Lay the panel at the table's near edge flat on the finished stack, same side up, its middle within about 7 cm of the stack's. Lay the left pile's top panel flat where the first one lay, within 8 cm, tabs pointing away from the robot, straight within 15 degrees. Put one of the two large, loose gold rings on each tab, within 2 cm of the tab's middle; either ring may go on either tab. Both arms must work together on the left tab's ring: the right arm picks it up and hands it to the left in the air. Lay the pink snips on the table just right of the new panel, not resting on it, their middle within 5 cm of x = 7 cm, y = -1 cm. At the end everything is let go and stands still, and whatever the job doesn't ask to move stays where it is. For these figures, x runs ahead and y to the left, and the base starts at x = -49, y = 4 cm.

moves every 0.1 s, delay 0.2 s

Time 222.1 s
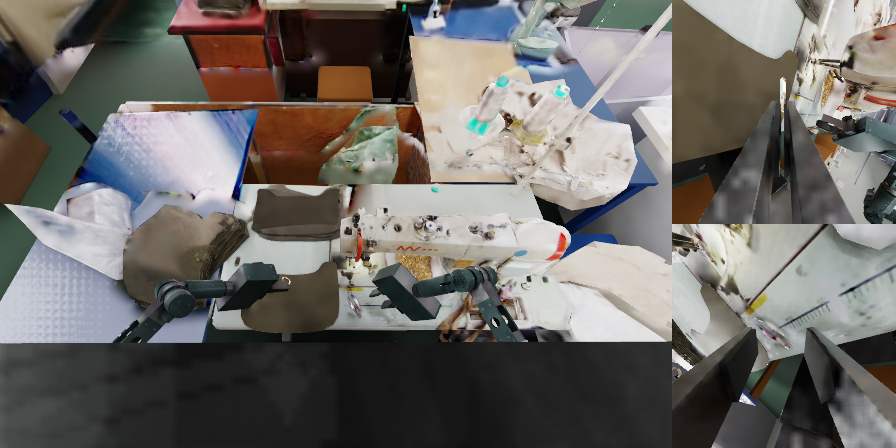C561 R539706306459590514574542447038e608636219 L466693313563571531561430537001e387634214 E500561

R564505501513492488500 L467514516493468509499
R564502500513493487500 L468515517493468509499
R563501498512493487500 L474516518494476506499e530500506
R564501498512493488500 L478517519496483504499e502506517
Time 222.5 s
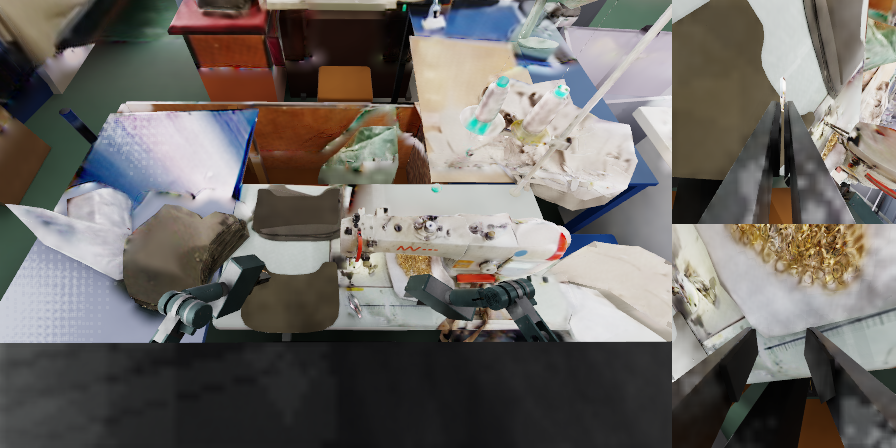C561 R565709308473592529586537464038e626631212 L451699321532582548545443569001e408634204 E500561

R564501499513492488500 L483514518499493503499
R564501498513492487500 L492511513
R564500498512493487500 L496506507e477505511
R564500499512493488500 L498502502e475504507
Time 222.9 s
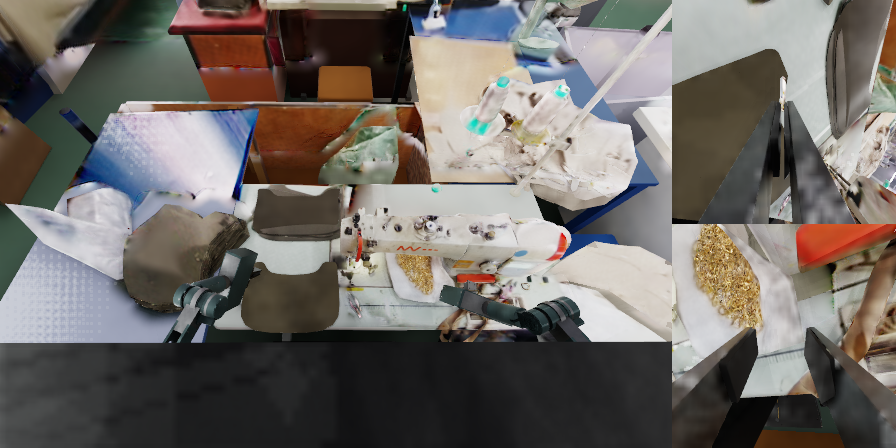C561 R592709308485588545594526480038e643620205 L444706327522585548535447577001e412635208 E500561

R563499501510494490500
R563498501507495491500e529471495
R563497505507495492500e527472498
R563496506507496492500 Le485501504
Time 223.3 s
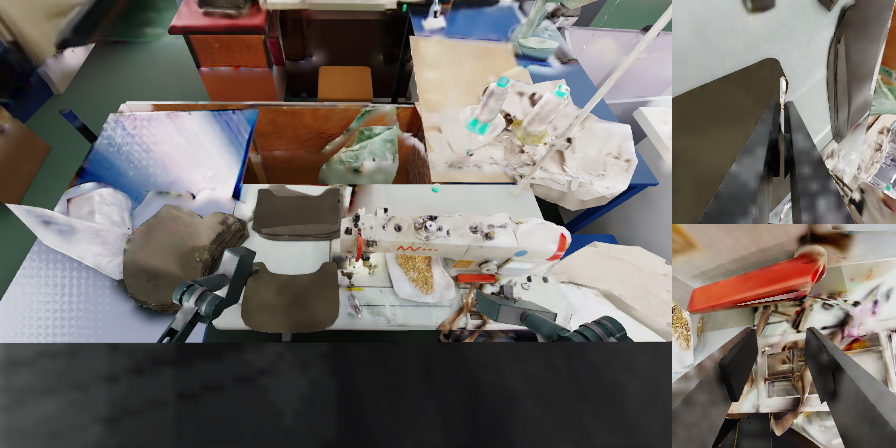C561 R614707310492582557598516491038e656609200 L443706328522585548536447577001e406636210 E500561

R560496505507496492500 Le481502505
R557496505507496493500
R543502505505497494500
R529507506503498496500
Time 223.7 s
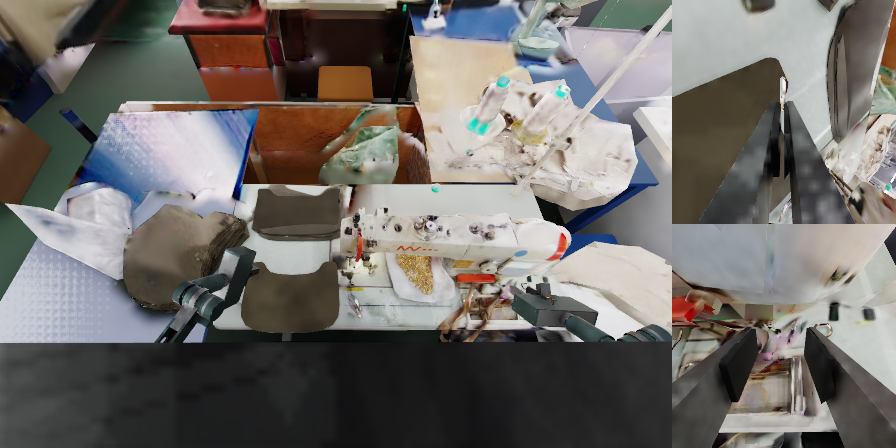C561 R640706313497575566600506498038e666599201 L443706328522585548536447577001e403636211 E500561

R514511507
R506513508 Le488501504
R501507505 Le489501504
R500501502
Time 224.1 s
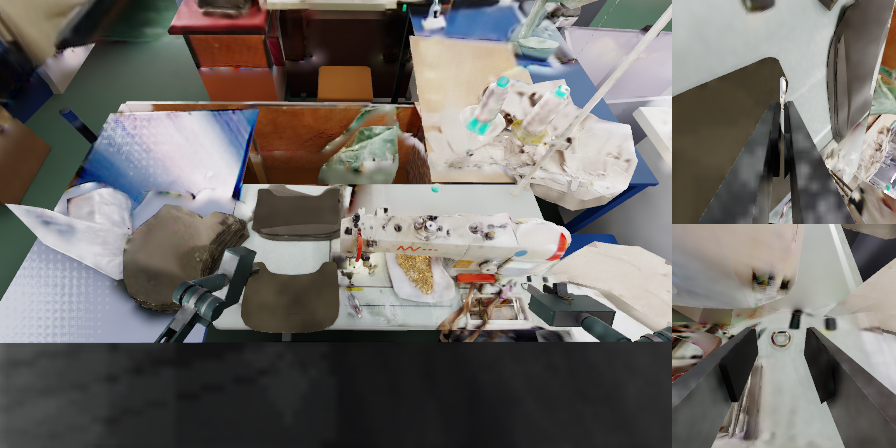C561 R651710316499573569600501500038e669596205 L444706328522585548535447577001e402636211 E500561

hold
hold
hold
hold
hold
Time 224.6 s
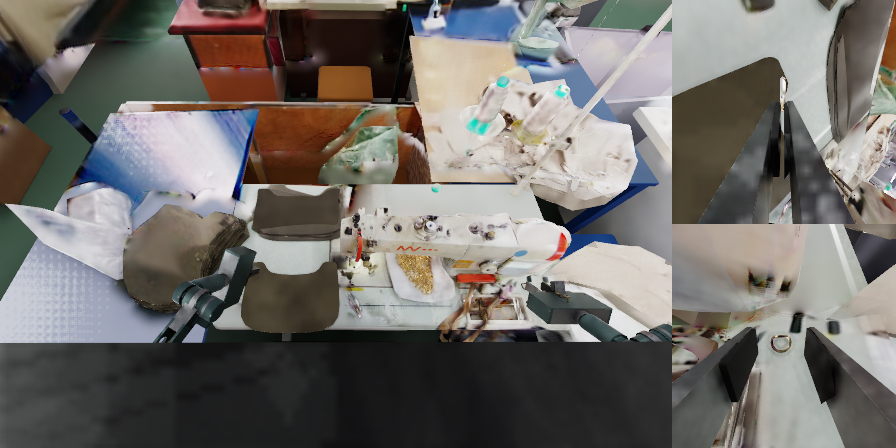C561 R651710317499573569600501500038e669597207 L443706328522585548536447577001e400637212 E500561

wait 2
R500506503 L501505503500500500507
R500512506 L502510505
R499516510500499499500 L503514507
R499519512 L503518508
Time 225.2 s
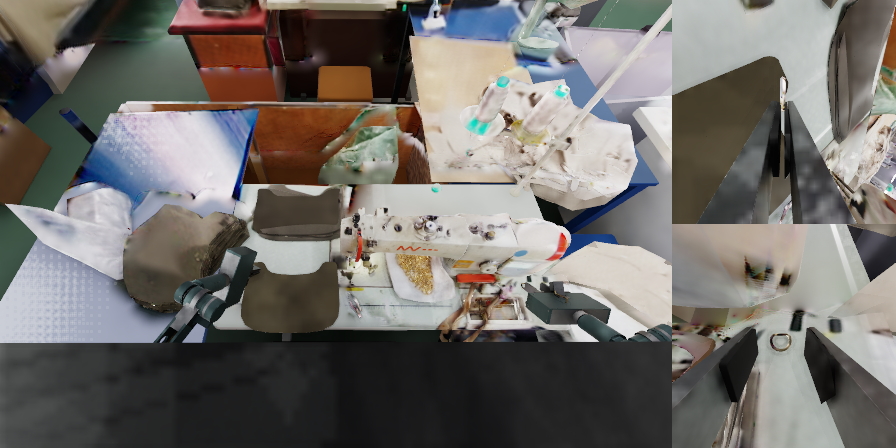C561 R651712317499573569600501500038e669599208 L444708329522585548536447577002e400637213 E500561

R499513509 L501515505
R500507505 L500511502
R500505502 L500505501500500500514
R500504502 L500501500500500500513
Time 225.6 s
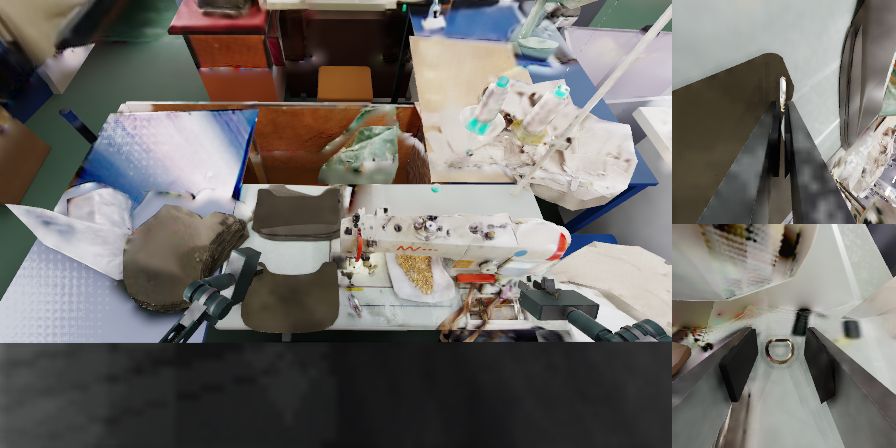C561 R651718321499573569600500501038e667603212 L445714331522585548536447577002e401638216 E500561

R500502501500501500495
R500501501500501500495 Le494500502
R500501500500500500493 Le495500501
R500501498499500500493
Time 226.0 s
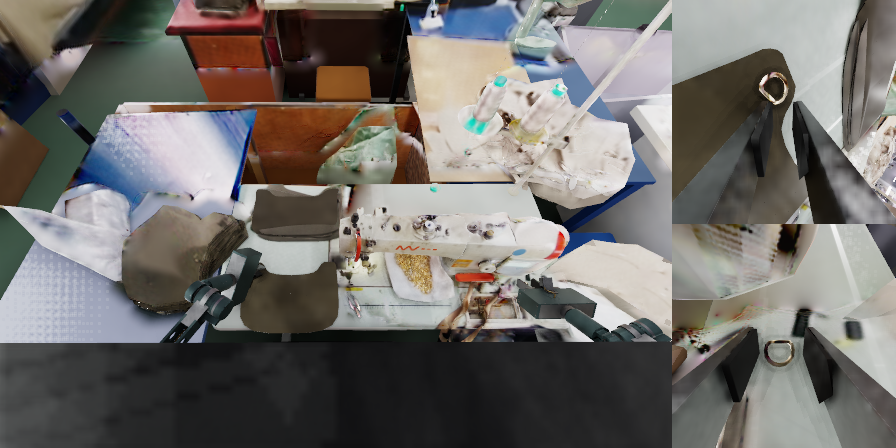C561 R650718322499572569600500502035e667603213 L444715331522585548535447577015e401638216 E500561

R500499498499500500493
R499498501500500500493
R500500501500500500493
R500500501500500500493e499503505
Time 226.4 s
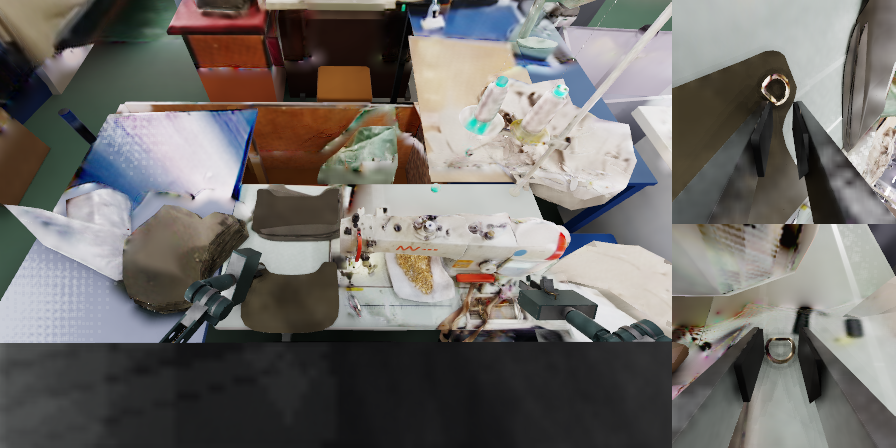C561 R651718321499573569600500501026e667603213 L445715331522585548536447577015e400638217 E500561

R499500500500500500493
R499500500500500501495
R500500501500500500507e499503505
Re498504504
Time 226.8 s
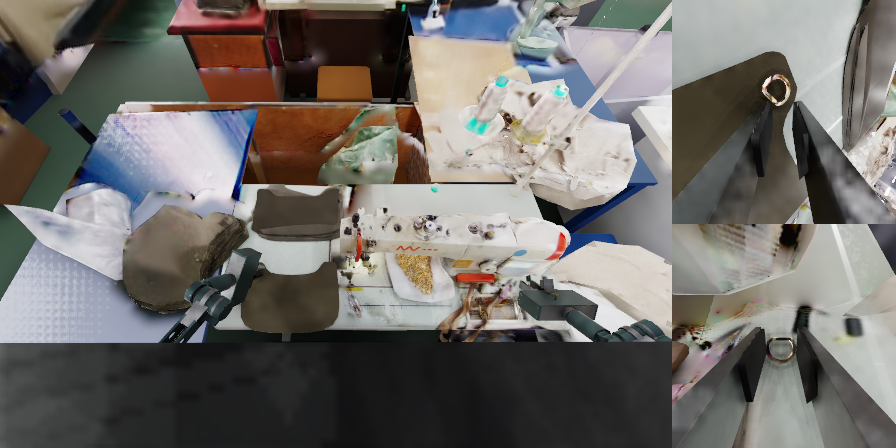C561 R651718321499573569600500501025e667603212 L444715331522585548536447577015e400638217 E500561

hold
hold
hold
R499501500500500501514 L498495497
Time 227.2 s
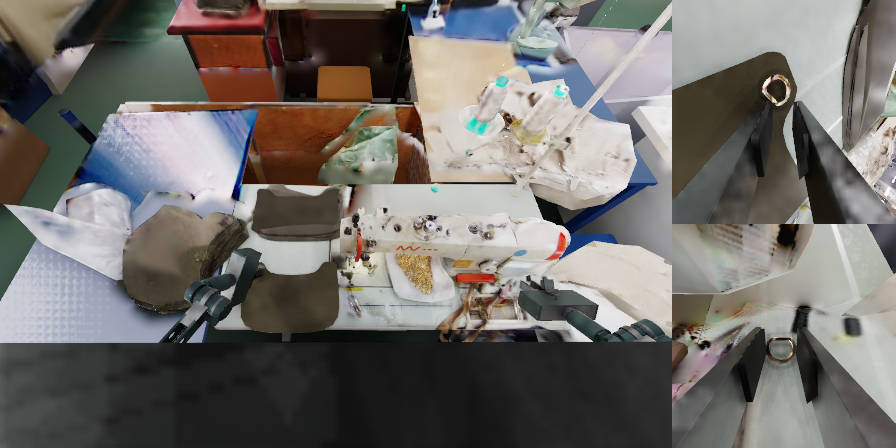C561 R651718320499573569600500501025e667603213 L444715331522585548536447577015e400638216 E500561

R499500500500500501510 L497489494
L495483491500500500506
L494480490500500500506
L494475492500500500521
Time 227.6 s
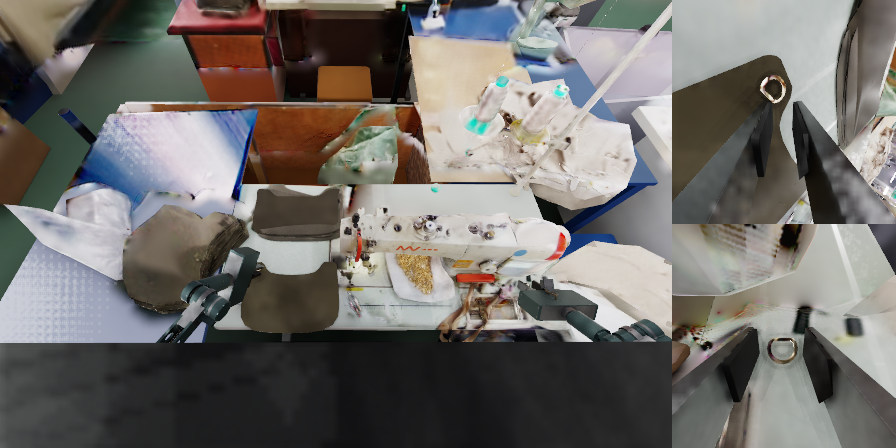C561 R651718320499573569600500501035e667603213 L443710330522585548535447577019e399637214 E500561

L494471493500500500519
L495476495500500500515
L496482497500500500510
L498491499
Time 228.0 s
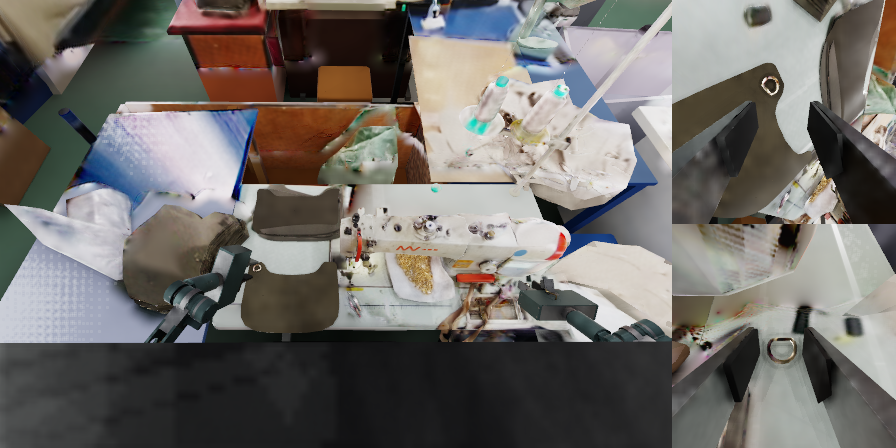C561 R651718321499573569600501501035e667603213 L441699327522584549535446577047e397636211 E500561

L500498499
hold
hold
hold
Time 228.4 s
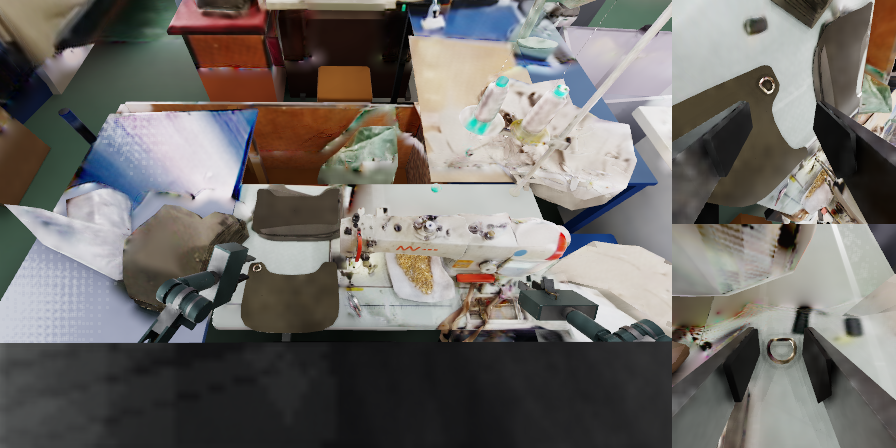C561 R651718321499573569600501501035e667603213 L441697327522584549535446577049e396636210 E500561

R500502503
R500503504
R500500500
R500500500
R503502497
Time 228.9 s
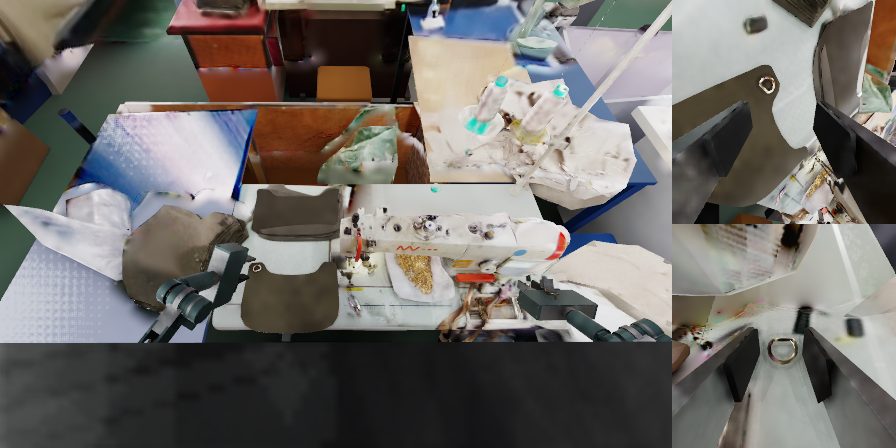C561 R651718320499573569600500502035e667603213 L441697326522584549535447577049e396636210 E500561

R501499497
R500500497e500499499
hold
hold
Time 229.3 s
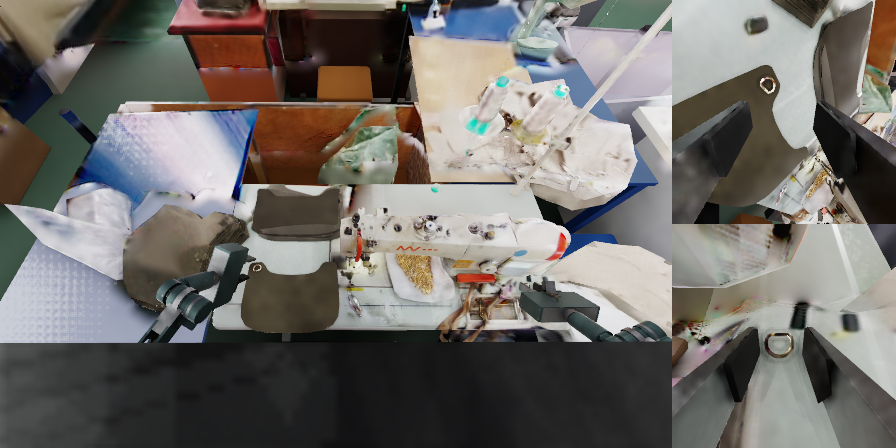C561 R651718319499573568600500501035e667602212 L441697327522585549535447577049e396636210 E500561

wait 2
R500500503
R500500506
R500501505
R500501504
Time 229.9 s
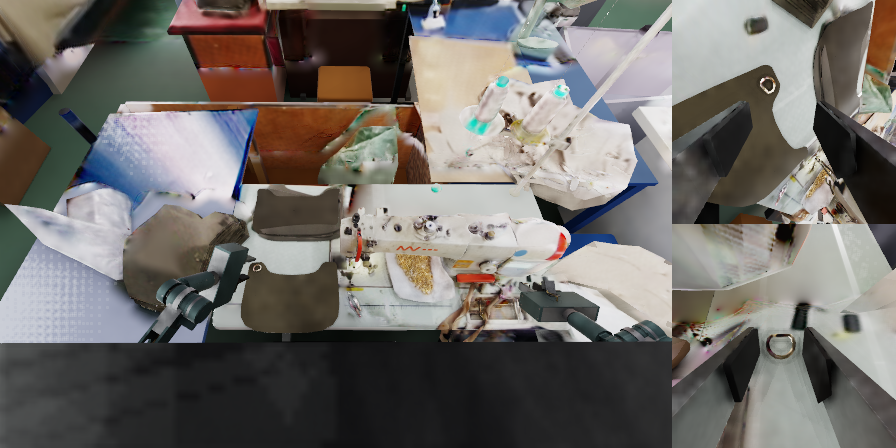C561 R651717321499573569600501501035e667602212 L441697327522585549535447577049e396636210 E500561

R500502502
hold
hold
hold
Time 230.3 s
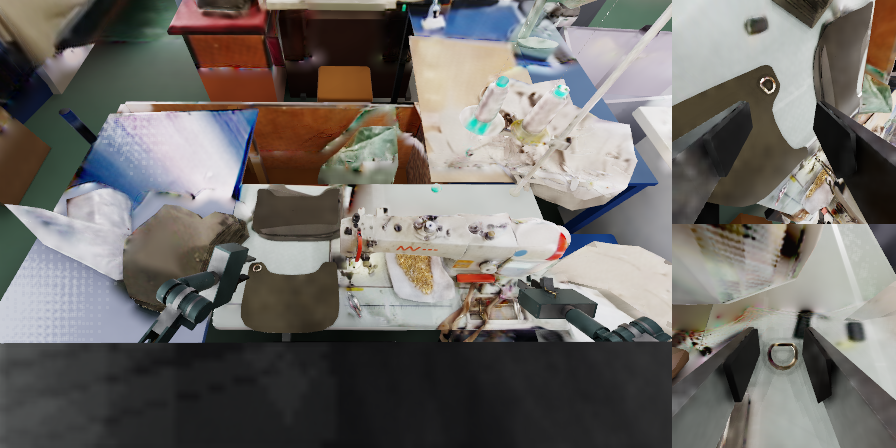C561 R651718321499573569600500501035e667603214 L441697327522585549535447577049e396636210 E500561

R500500500500500500495
R500500500500500500495
R500501500500500500493
R499500501500500500493
R499500500500500500493
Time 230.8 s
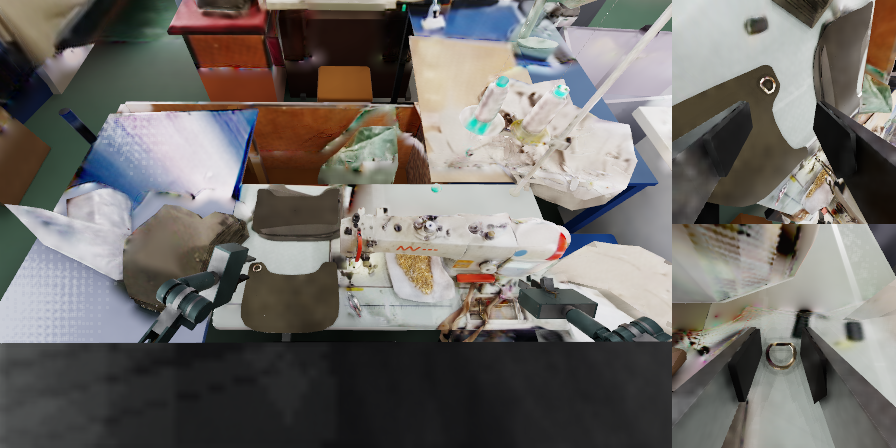C561 R651718322499573569600500501029e667603214 L441697327522585549535447577049e396636210 E500561

R500500500500500500493
R500500500500500500493
R500500500500500500495
R500500500500500500495
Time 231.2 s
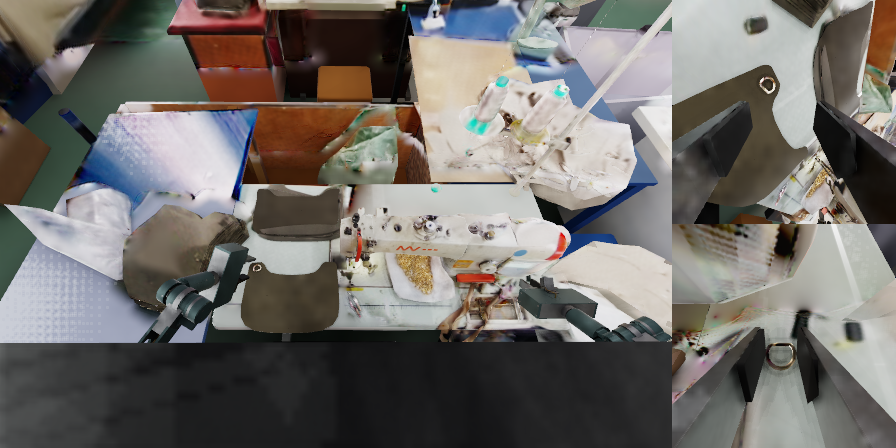C561 R651718322499573569600500501025e667603214 L441697326522585549535447577049e396636210 E500561

R500500501500500500507
hold
hold
hold
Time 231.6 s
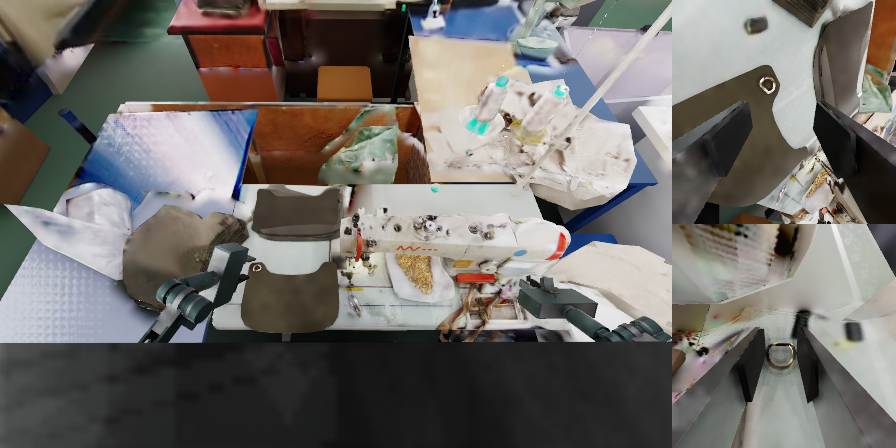C561 R651718322499573569600500501026e667603213 L441697327522585549535447577049e396636210 E500561

R499493499
R500487497
R497479491
R494474485
R474482484
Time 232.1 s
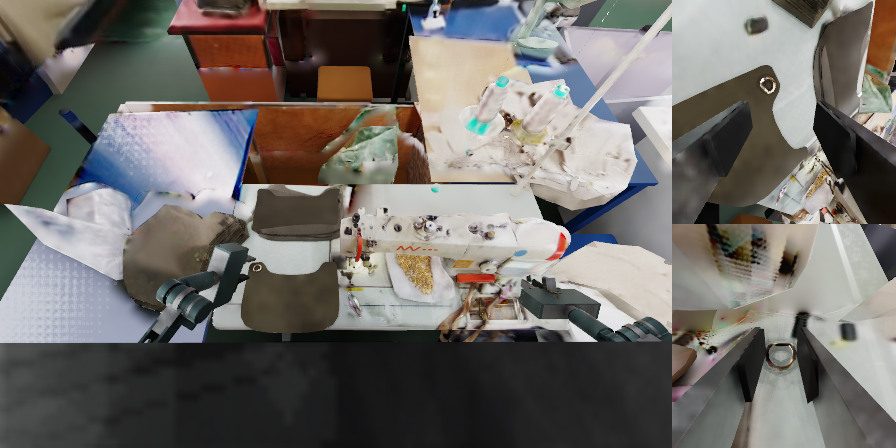C561 R650713320499573569600500501026e667602210 L441697326522585549535447577049e396636210 E500561

R456492485499500500500
R443497488
R439500488499500501500
R437500489
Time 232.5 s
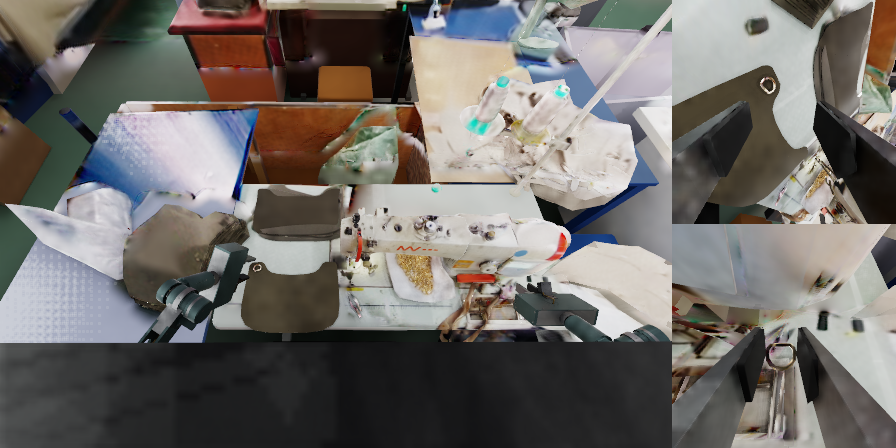C561 R635708313500574568600500501026e659604199 L441697326522585549535447577049e396636210 E500561

R437500490499500501500
R436500492
R435499495e431523482
R435499498499501501500e426520485
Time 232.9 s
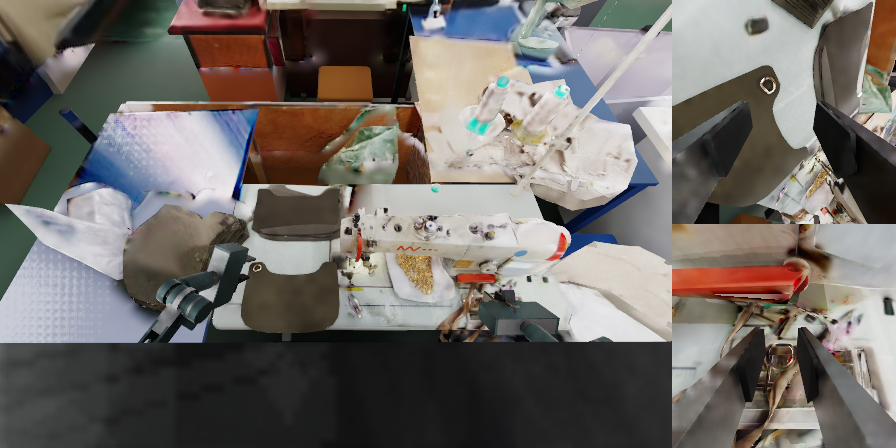C561 R609709309499575566600500501026e637615189 L441697326522585549535447577049e396636210 E500561

R436500499
R435499501
R435499501
R435499501
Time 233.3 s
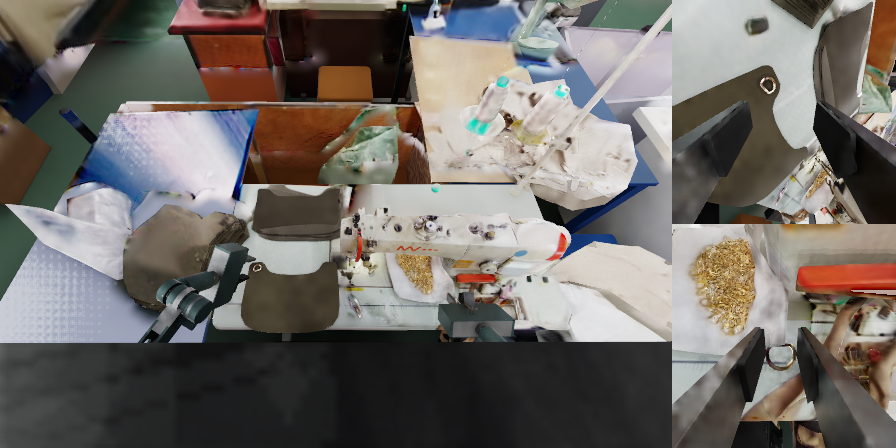C561 R582708308499575566600500501026e608621185 L441697326522585549535447577049e396636210 E500561

R435500500499501501500
R435499502
R435498504
R436498509
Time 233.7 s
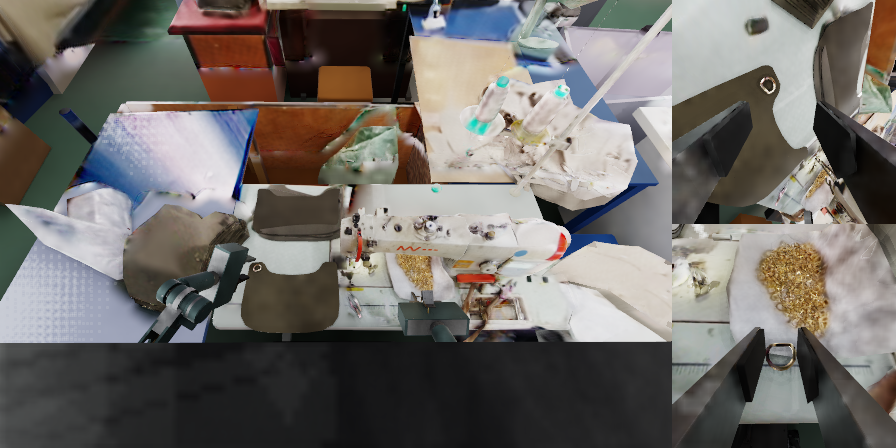C561 R556708309500575566600500501026e579619186 L441697326522585549535447577049e396636210 E500561

R436498512499500501500e450488522
R438496517e478506528
R439495522
R441494526
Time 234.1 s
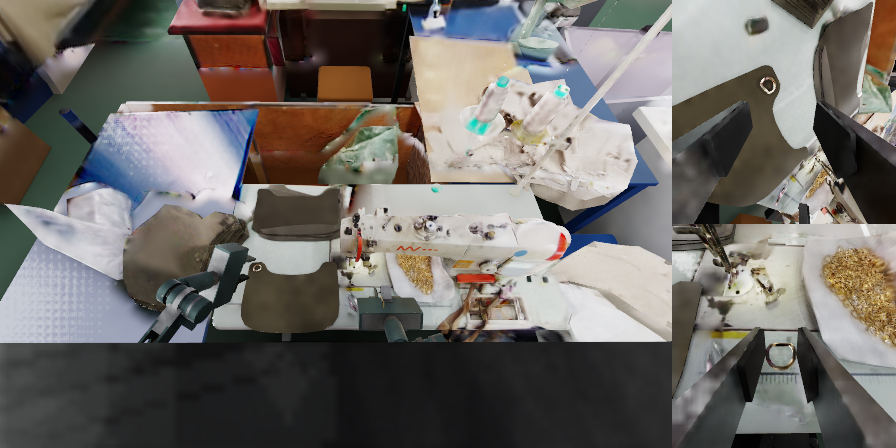C561 R530708313500576565600500500025e559616195 L441697326522585549535447577049e396636210 E500561

R442495527e505526550
R467497517e512521535 Le501500500
R491496508e513513516 Le501500500
Re513509508 Le500500500
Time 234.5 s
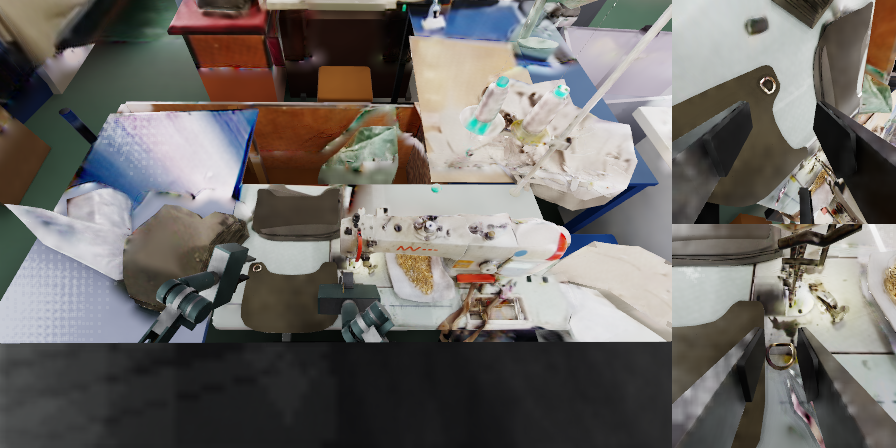C561 R507706322498576565600501502025e559623209 L441697326522585549535447577049e396636210 E500561

R485502511
R486502512e500507523 Le500500500
R494499505e511509516 Le500500500
R486502511
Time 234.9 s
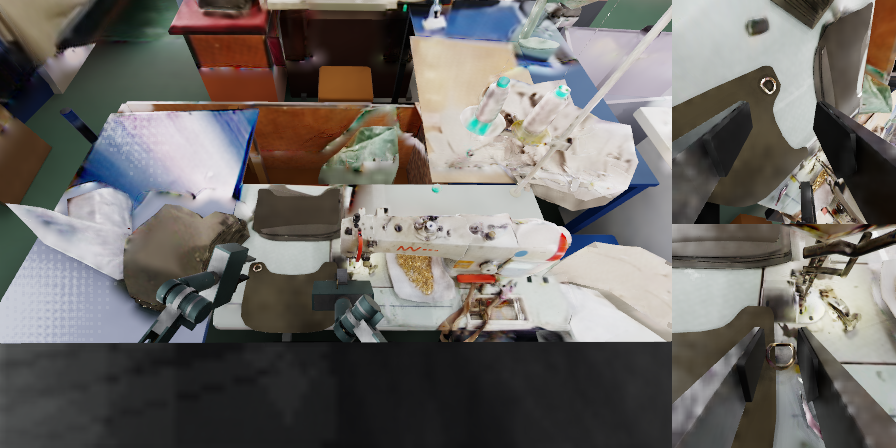C561 R506707323499576565600500501025e561626215 L441697326522585549535447577049e396636210 E500561

R482504516
R483502515e499504531
R492501508e507506521
R499500504
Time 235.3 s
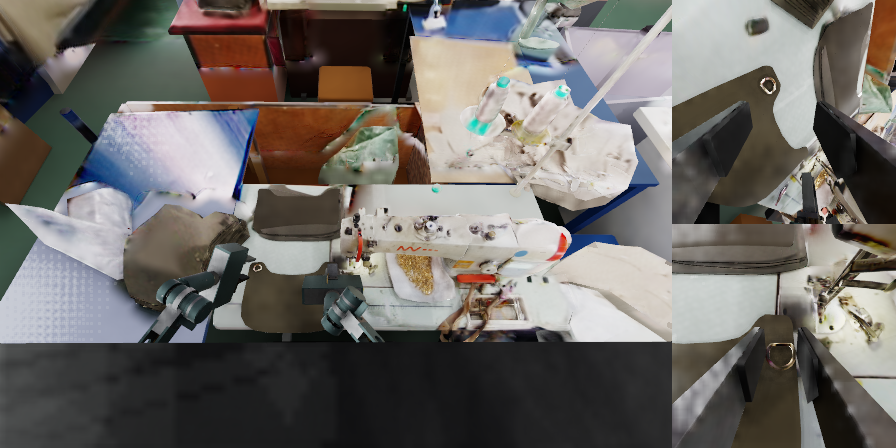C561 R499708328499576565600501500025e561628224 L441697326522585549535447577049e396636210 E500561

hold
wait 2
R498504505
R496507509
R495512513499501500500e504503529
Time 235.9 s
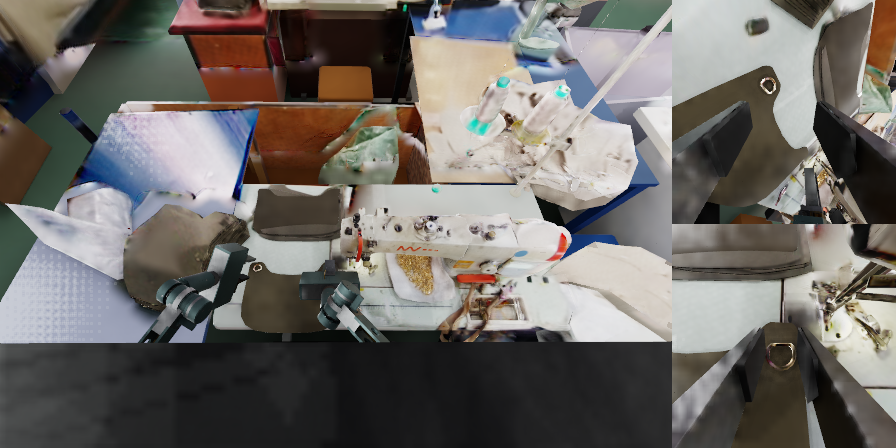C561 R499709329499576565600500501025e562629229 L441697326522585549535447577049e396636210 E500561

R494514517e505503538
R497511515
R499510507
R500505503500500500514
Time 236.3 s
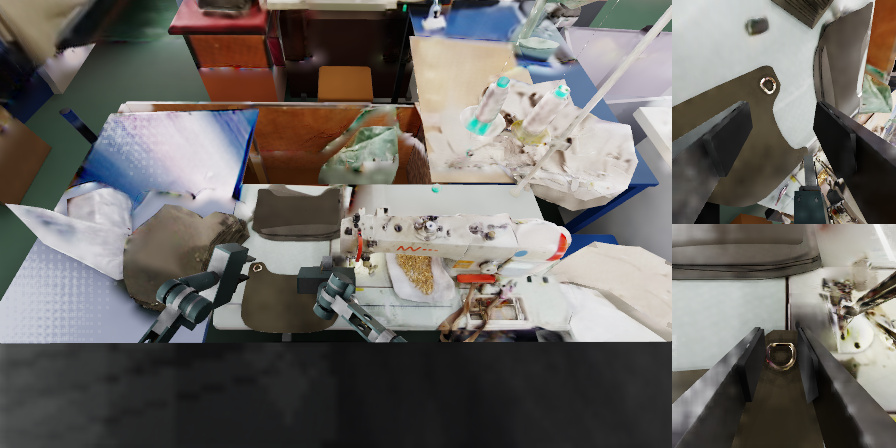C561 R497714336500576565600500500025e562629239 L441697326522585549535447577049e396636210 E500561

R500502501500500500510e505502507
Re506502506
hold
hold
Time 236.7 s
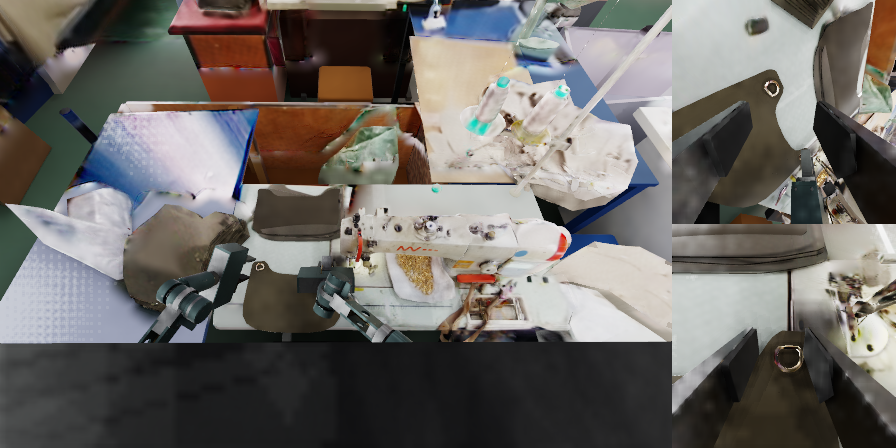C561 R496716336499576564600501500037e562629242 L441697326522585549535447577049e396636210 E500561

hold
hold
hold
hold
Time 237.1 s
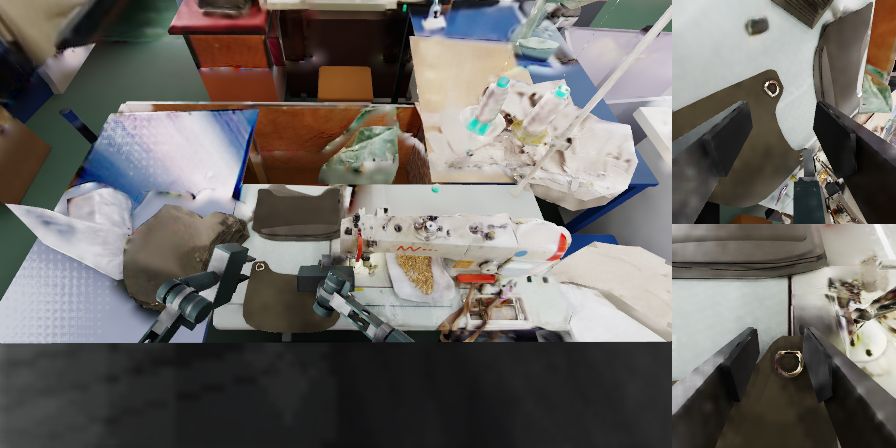C561 R496715336499576565600501500036e563630242 L441697326522585549535447577049e396636210 E500561

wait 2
R500493496
R500486491
R501479482
R503475474e522509485
R504474465500500500512e527510483
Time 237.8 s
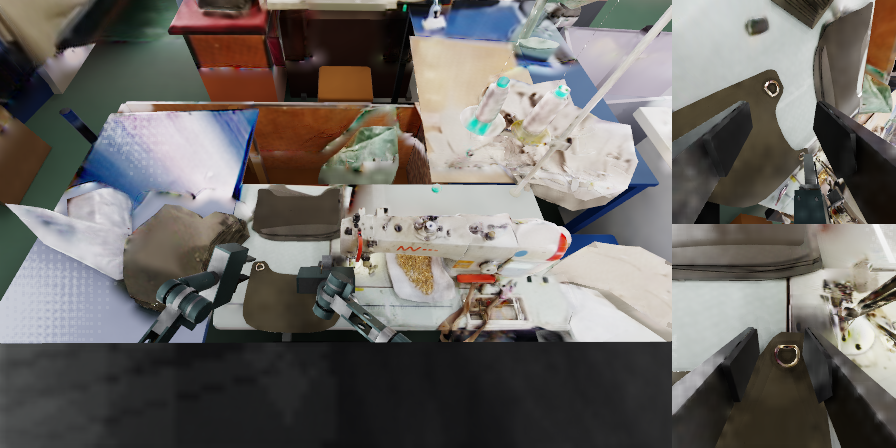C561 R497710332500576565600500500036e566631238 L441697326522585549535447577049e396636210 E500561

R506472462501499500512
R503484476500499500506e516505489 Le501500500
R502493486
R501495495e509503506 Le500500500
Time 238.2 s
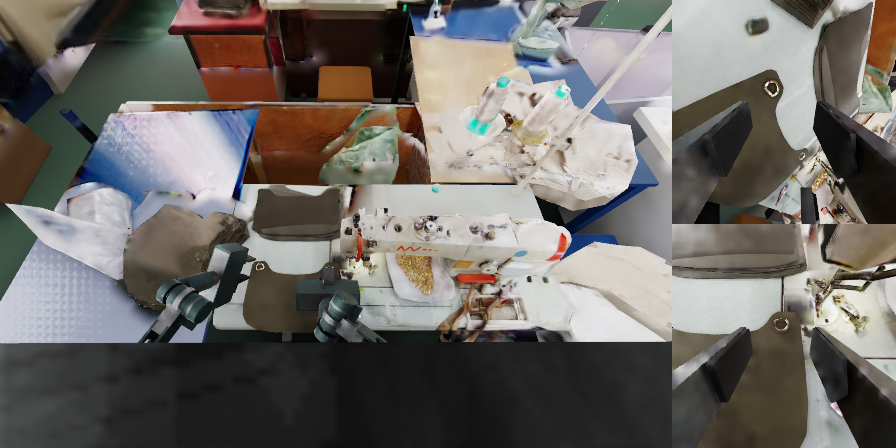C561 R498700318499577564600501501049e573634232 L441697327522585549535447577049e396636210 E500561

R501494491
R501494495
R500498498
hold
